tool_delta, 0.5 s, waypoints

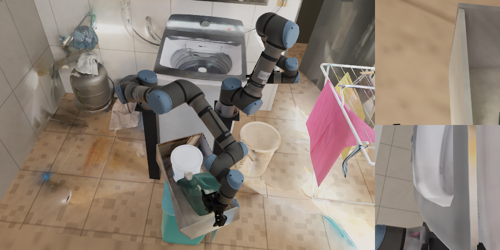R 444 1168 1546, -96 21 20, 24 95 18, 44. L 159 1321 630, -26 96 -13, -37 2 93, 87. Camera 2103, 3 73 69, 100 -4 0

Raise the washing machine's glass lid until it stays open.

R508459489504500512495 L500500500500500500499
